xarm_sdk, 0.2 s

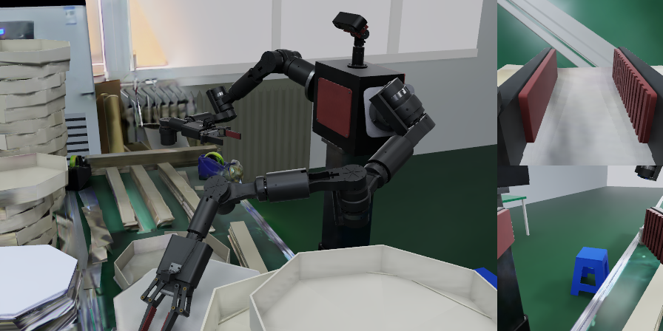R 337 -152 317, -47 89 0, 89 47 -1, 84. L 794 692 186, 56 50 -66, 68 -74 1, 40. Camera 938 1678 920, -32 -88 -34, -94 34 0
right.set_servo_cartesian([337.2, -151.5, 316.5, -91.2, -89.6, 29.0])
right.set_gripper_position(831)
left.set_servo_cartesian([793.8, 692.3, 185.5, 179.0, -48.7, 43.3])
left.set_gripper_position(401)

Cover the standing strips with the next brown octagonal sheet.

right.set_servo_cartesian([337.0, -151.5, 316.4, -93.4, -89.6, 31.2])
right.set_gripper_position(846)
left.set_servo_cartesian([783.3, 682.6, 184.8, 178.8, -48.2, 43.5])
left.set_gripper_position(415)
